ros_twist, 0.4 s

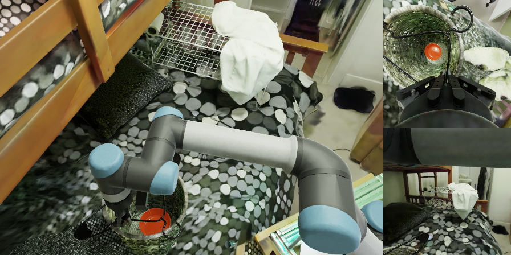R 753 -222 334, 3 9 -100, 29 95 10, 6. Camera 663 122 1193, -18 -56 -81, -95 30 0

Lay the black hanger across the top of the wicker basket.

twist: {linear: {x: 0.001, y: -0.001, z: -0.013}, angular: {x: 0.00, y: 0.01, z: 0.00}}
gripper: {position: 0.000}
